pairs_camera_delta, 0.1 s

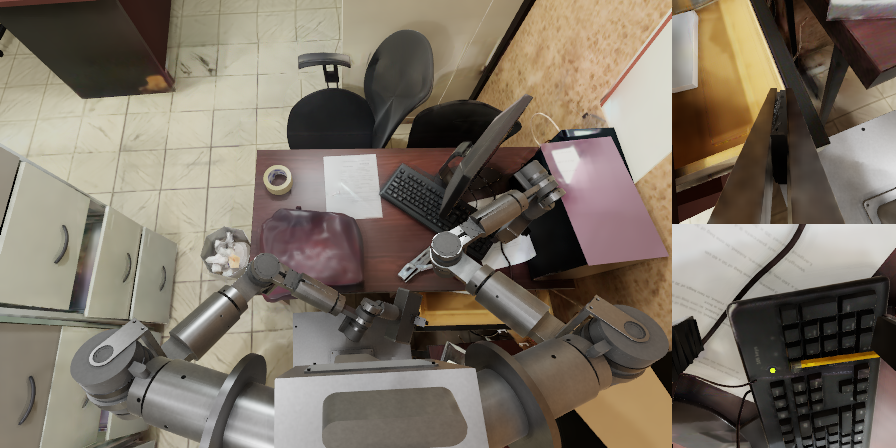R 589 22 1200, 1 32 95, -71 67 -22, 96. L 304 339 1178, 69 34 64, -31 94 -17, 0. Camera 1259, -1 -32 -95

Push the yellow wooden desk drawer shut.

L: position x=-24 y=+45 z=+13 rotation rx=+2.0 ry=+2.5 rz=+10.7
